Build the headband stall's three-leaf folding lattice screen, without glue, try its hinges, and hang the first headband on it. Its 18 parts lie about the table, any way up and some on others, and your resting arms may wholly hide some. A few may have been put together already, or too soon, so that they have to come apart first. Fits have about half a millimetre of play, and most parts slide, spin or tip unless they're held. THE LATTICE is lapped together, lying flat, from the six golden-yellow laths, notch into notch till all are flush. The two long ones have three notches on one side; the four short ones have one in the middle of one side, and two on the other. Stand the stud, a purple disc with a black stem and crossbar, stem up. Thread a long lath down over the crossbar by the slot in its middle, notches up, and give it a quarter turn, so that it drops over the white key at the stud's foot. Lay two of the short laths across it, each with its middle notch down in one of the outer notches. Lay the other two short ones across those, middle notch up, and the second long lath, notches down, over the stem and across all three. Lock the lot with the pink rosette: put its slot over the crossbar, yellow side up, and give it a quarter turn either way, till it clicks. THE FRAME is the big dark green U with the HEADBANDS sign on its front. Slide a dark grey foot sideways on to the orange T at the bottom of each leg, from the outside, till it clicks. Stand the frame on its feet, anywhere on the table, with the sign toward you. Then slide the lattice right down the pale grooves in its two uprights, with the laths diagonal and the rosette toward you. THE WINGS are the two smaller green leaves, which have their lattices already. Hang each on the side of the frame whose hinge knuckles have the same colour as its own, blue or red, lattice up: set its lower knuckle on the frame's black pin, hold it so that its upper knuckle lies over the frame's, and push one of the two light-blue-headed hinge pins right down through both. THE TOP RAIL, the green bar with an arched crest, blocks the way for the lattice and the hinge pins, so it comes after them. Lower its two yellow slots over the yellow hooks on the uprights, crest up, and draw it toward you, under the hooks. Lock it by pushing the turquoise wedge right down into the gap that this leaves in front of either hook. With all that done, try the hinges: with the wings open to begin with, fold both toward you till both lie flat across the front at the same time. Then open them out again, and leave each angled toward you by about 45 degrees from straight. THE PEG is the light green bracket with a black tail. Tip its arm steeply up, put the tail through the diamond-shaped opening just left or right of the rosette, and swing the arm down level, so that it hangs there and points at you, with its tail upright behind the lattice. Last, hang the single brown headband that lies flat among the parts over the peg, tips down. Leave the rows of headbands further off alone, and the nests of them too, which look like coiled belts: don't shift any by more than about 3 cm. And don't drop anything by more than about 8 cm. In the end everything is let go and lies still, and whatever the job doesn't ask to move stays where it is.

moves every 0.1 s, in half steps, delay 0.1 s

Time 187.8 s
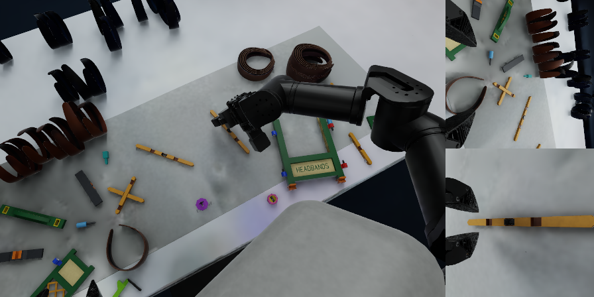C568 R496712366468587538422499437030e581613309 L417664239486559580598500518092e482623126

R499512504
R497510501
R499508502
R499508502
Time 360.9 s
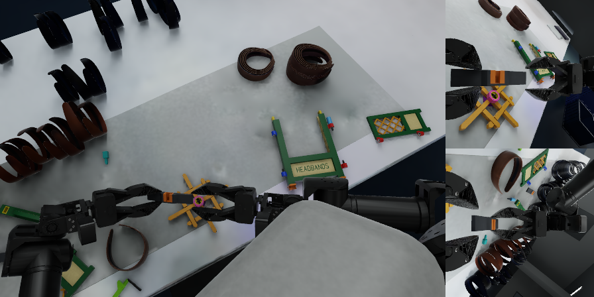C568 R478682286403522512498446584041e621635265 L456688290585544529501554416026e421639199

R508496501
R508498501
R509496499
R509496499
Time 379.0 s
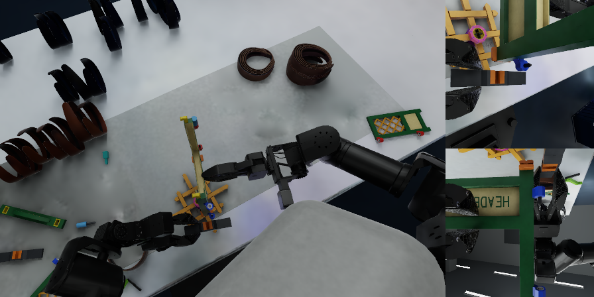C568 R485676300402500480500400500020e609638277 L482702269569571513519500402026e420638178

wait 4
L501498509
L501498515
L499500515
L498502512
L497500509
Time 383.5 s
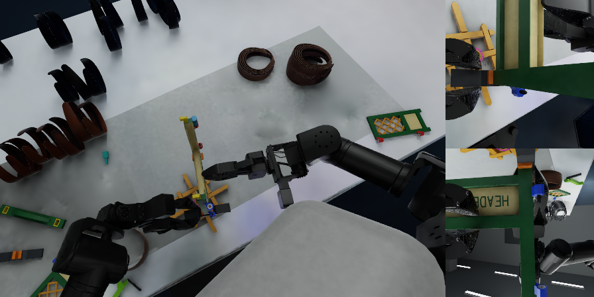C568 R485676301402500480500400500020e610637277 L481702280568572515518503402030e422641186

L497498501500500500505
R498500506
R498500506
R499502504
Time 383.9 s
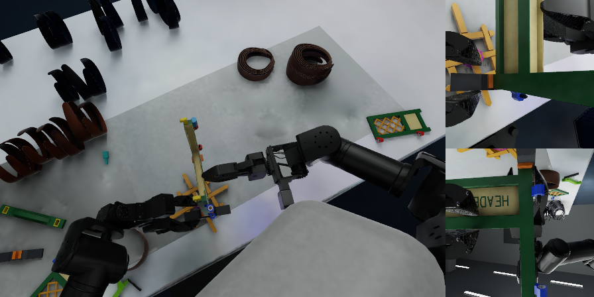C568 R485676300402500480500400500020e610638277 L481701280568572515519503402039e422640186

R501502504 L484484496
L469468491
L458460491
L459460489
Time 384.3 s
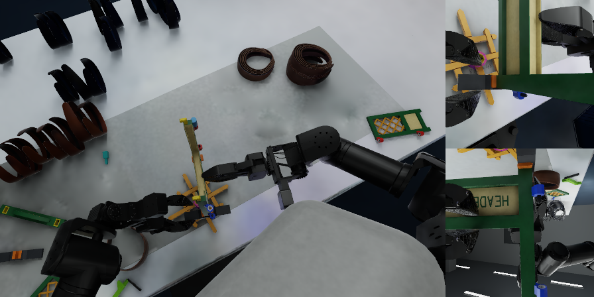C568 R485676300402500480500400500020e609638277 L477697280568572515519503402039e420638185

L462462488
L462460488
L458476487500484500505
L452490487500466500505
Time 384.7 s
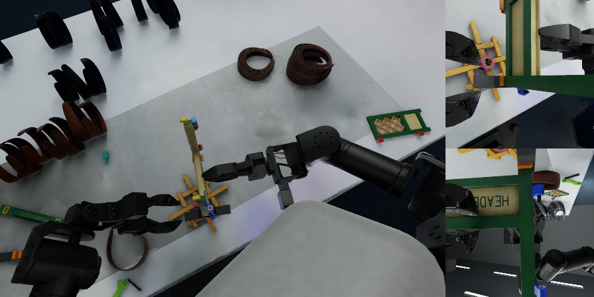C568 R485676300402500480500400500020e609638277 L469689279567572517521504402040e416634181

L451498478498462499500
L453496478498462499500
L452498480498462499500
L453500478498462499500e517490436
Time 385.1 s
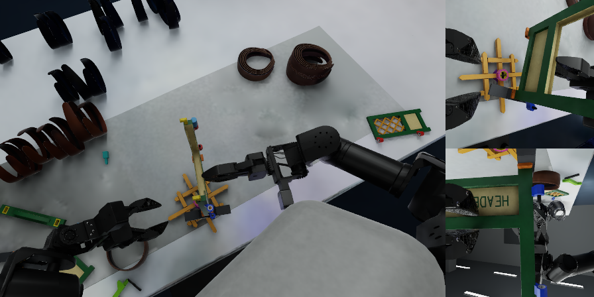C568 R485676300402500480500400500020e609638277 L458687277560571536547504412044e415629169

L452502480498462499500e526496439
L456500482499460497500
L456502482499460497500
L456504482498462499500
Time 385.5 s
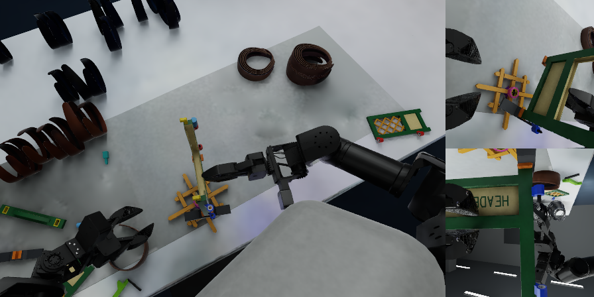C568 R485676300402500480500400500020e609638277 L447686274548571552571504429044e419628158

L453508483500462500500
L455508484501462498500
L457512482499460496500
L457510484499460497500
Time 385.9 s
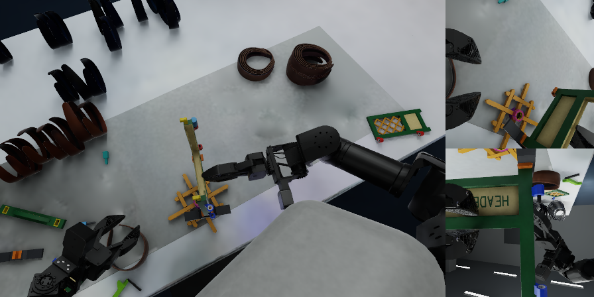C568 R485676300402500480500400500020e609638277 L436687272531571563588505452044e428631150

L457510484499460497500
L456510486501462498500
L457512484501462496500
L457514484501460496500
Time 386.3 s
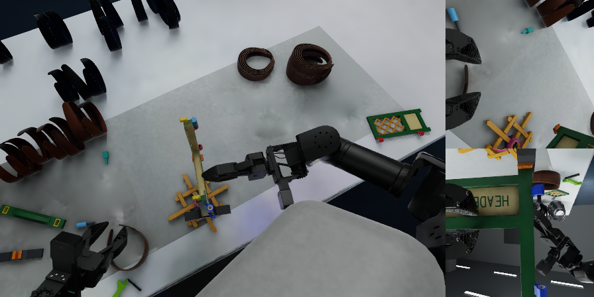C568 R485676300402500480500400500020e609638277 L426689270512571570598504479044e439636147

L456512486501460498500
L458512487501462498500
L457508491501462498500
L455510488501460496500
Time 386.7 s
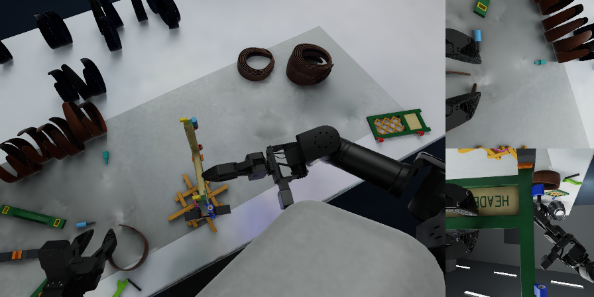C568 R485676300402500480500400500020e609638277 L415692267491571570600504508044e452643148

L457508491503462497500
L455510490501460498500
L455510490501460498500
L456510492503462497500
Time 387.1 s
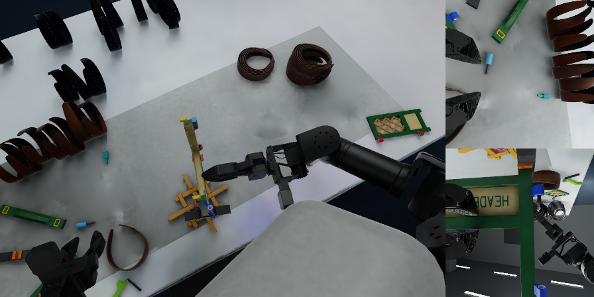C568 R485676300402500480500400500020e609638277 L405693264471570565593504537044e463650155

L455512490501462496500e535522545
L455512490501460498500e528518546
L451512489501460498500
L457514491501462496500
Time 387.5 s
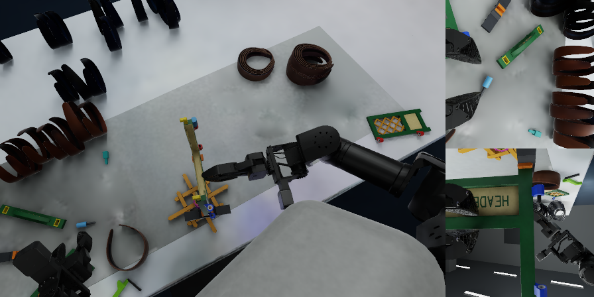C568 R485676300402500480500400500020e609638277 L394695261454570555578503562044e470654165

L456514492503462499500
L456516492503462499500e498508533
L455520488501462496500
L450520486501460498500
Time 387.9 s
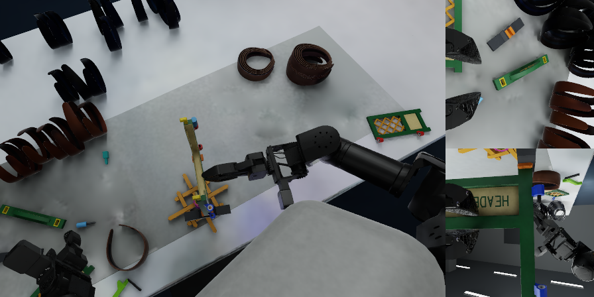C568 R485676300402500480500400500020e609638277 L384698259441570540557502582044e474657175

L452522491501462498500
L457528491501462498500
L456528492501462498500
L458532493501464498500
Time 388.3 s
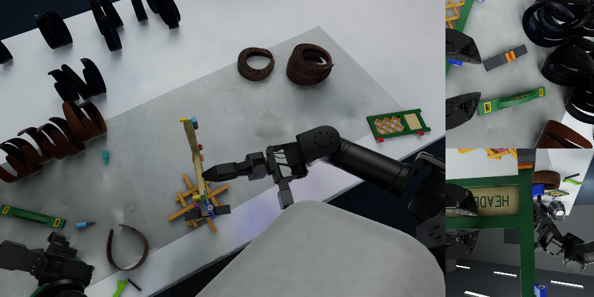C568 R485676300402500480500400500020e609638277 L372701255431569521530501595044e470658182

L463530497501466498500e474502535
L471528498501472496500
L475520499501480498500
L485512499500488500500
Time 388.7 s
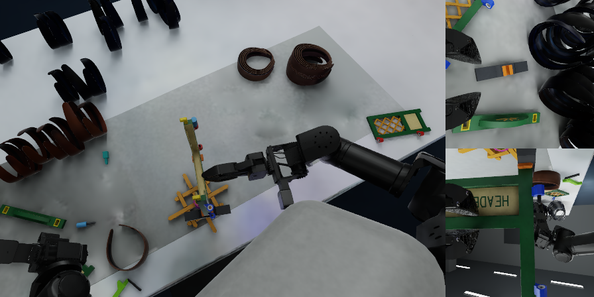C568 R485676300402500480500400500020e609638277 L364706253429570505507500600044e466658189

L491512501501490498500e472498494
L490512498501488498500e465496490
L484510496497492501500
L491512501498494499500
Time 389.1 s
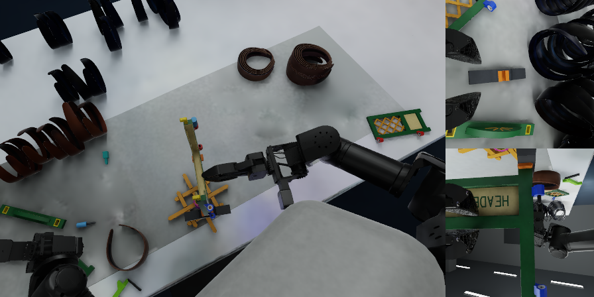C568 R485676300402500480500400500020e609638277 L361708252429570499498500600044e462658190

L493508502500494500500
L493506502500492500500e470496489
L496508501500492500500e464494483
L492508499497496501500
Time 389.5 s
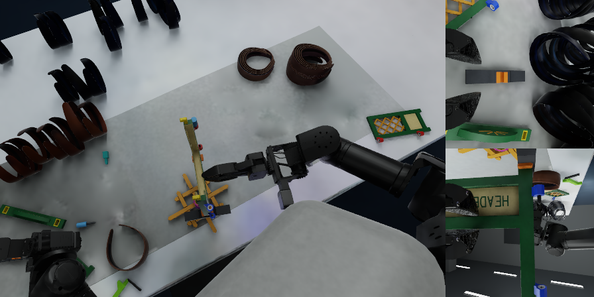C568 R485676300402500480500400500020e609638277 L359709252429570494491499600044e459657191

L498512499
L499506502
Le484496490
Le487498489
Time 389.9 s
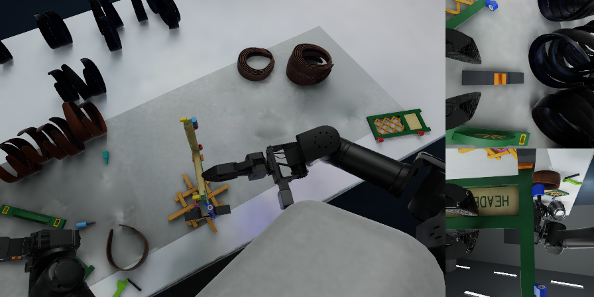C568 R485676300402500480500400500020e609638277 L358710252429570493489499599044e456657191

L503504499
L506506500
L504504499
hold
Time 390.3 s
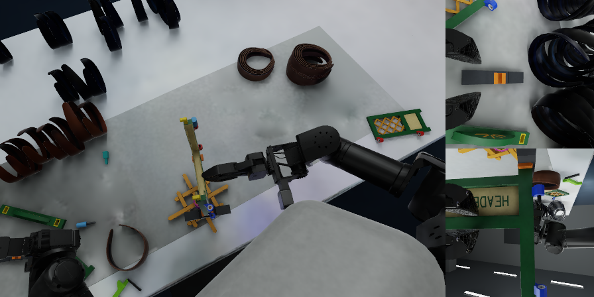C568 R485676300402500480500400500020e609638277 L358710252429570493490500599044e455657190

hold
hold
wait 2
L490510498
L482520498
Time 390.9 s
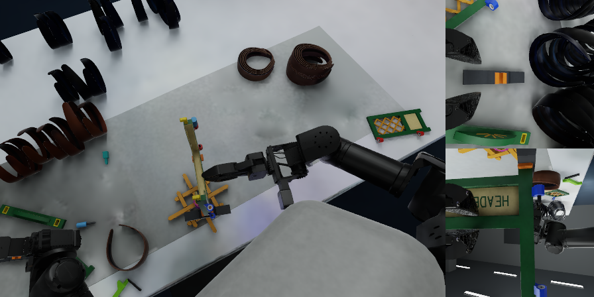C568 R485676300402500480500400500020e609638277 L358711252429570493490500600044e454657189

L479520499500498500500
L485508499e467492490
L487506500e465490485
L485508499
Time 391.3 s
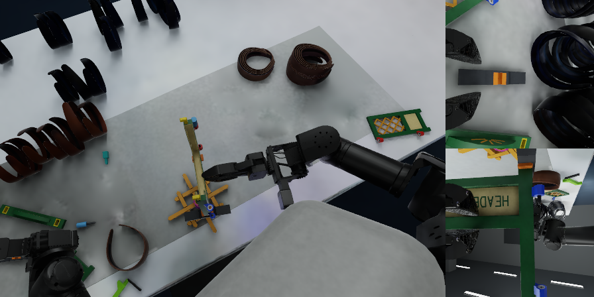C568 R485676300402500480500400500020e609638277 L355714252430571492489499599044e451656189

L492514499
L491508501
L490504503e478494496
L490504503e477492494
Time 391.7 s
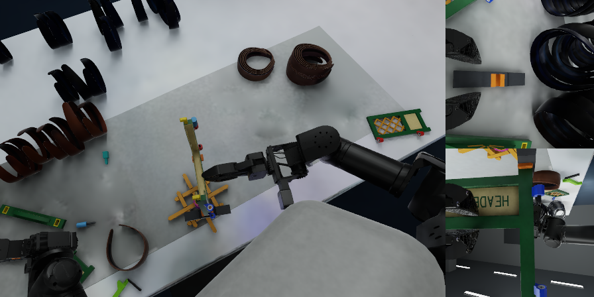C568 R485676300402500480500400500020e609638277 L353717251430571492489500599044e448655188

L489504500498502499500
L493504502
L494500504500500500460
L497498503502500501460
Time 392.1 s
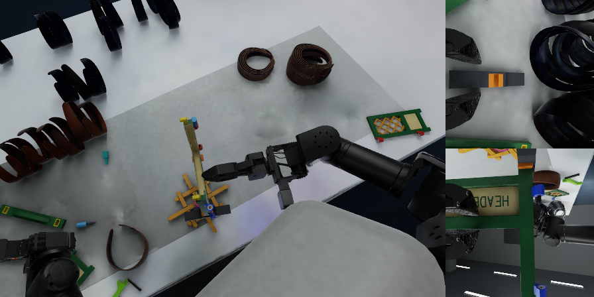C568 R485676300402500480500400500020e609638277 L352718251430571492489501599039e445654187

L499498504502500501466
L499498502500500500475
L499498502500500500475
L499498502502500501475
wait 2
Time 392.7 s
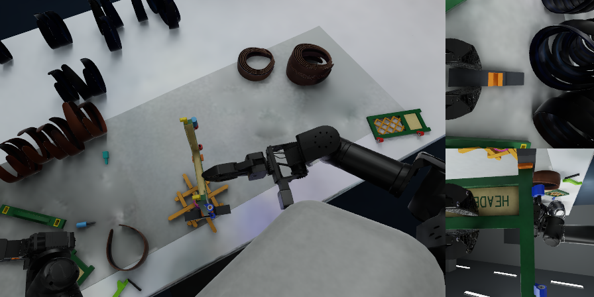C568 R485676300402500480500400500020e609638277 L352718251430571492489500599026e445654187

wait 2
L509466503500514500490
L517432506500528500490
L517424506499534502490
L518436509499538502490
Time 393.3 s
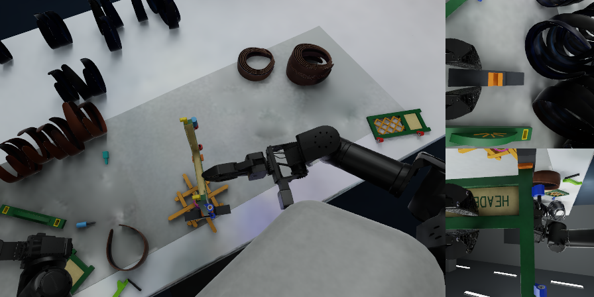C568 R485676300402500480500400500020e609638277 L355710253430572502502500600026e444653180

L531452515499540502490
L534456517499538504490
L544464525499540502490
L547468528499540502490
